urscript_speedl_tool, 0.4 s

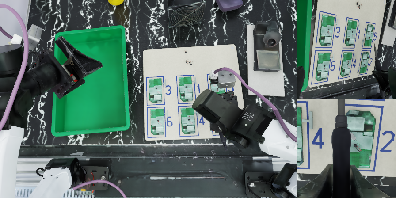R 140 761 178, -2 86 52, 100 -3 9, 17. L -207 593 263, 44 61 66, 71 -68 16, 87. Camera 850, -8 95 30, 100 8 0

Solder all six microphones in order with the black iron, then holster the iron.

speedl(in_tool([0.049, 0.100, 0.038, -0.18, 0.13, 0.23]), a=5) # right
rq_move(251) # right
speedl(in_tool([0.000, 0.000, 0.000, 0.00, 0.00, 0.00]), a=5) # left
rq_move(1) # left
